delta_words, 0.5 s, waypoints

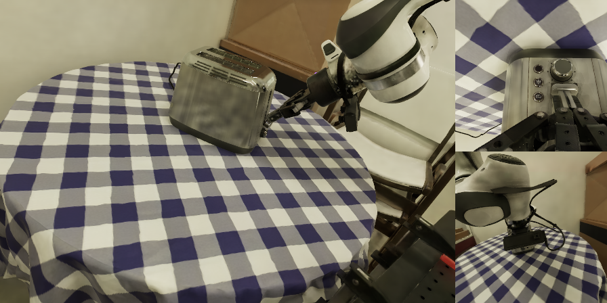R 184 302 639, -56 80 22, -37 -1 -93, 0. Camera 397, 13 55 82, 97 -23 0

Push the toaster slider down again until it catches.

R down 12 near 2 tipright 1
